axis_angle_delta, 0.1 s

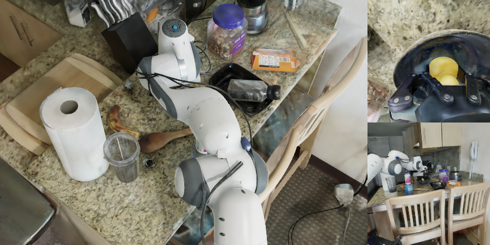R 864 -21 30, 31 -1 -95, 3 100 -1, 62. Camera -87 154 1124, 56 -13 -82, -23 -97 0

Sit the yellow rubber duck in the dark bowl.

position: 0.0 0.0 0.0; rotation: -0.78 -0.38 0.49 0.1; gripper: 2.7
